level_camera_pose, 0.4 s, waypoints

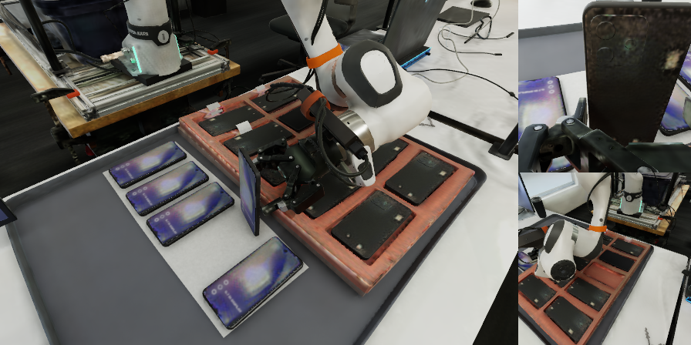R -6 384 348, -86 35 -37, -40 -2 92, 88. Camera 466, 1 69 72, 100 -2 0
R499596337414535463460498592088

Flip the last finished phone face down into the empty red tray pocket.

R498596336414534461459500591088
